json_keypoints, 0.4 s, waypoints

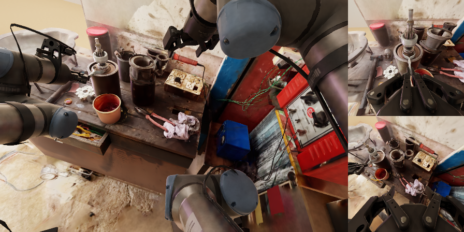R 376 -225 412, 47 2 -88, 0 -100 -2, 87. L 548 104 222, 62 -45 -64, -58 -81 0, 6. Camera -49 -31 666, 58 -29 -76, -28 -95 14
{"right": {"points": [319.8, -227.5, 517.8, 376.3, -172.0, 413.0, 376.3, -279.0, 411.0]}, "left": {"points": [472.7, 158.1, 298.8, 539.9, 93.4, 222.1, 555.3, 114.8, 222.0]}}

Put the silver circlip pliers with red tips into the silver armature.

{"left": {"points": [480.6, 152.6, 300.2, 549.8, 90.4, 223.7, 561.5, 106.7, 223.6]}}
